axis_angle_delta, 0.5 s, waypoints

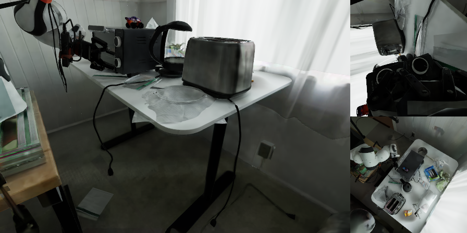R 393 133 78, 65 -68 -33, -14 31 -94, 64. Camera 115 -648 236, 56 67 -49, 78 -63 2

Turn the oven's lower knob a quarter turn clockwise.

position: 0.9 -0.8 -0.7; rotation: -0.39 0.73 0.57 1.4; gripper: 6.0
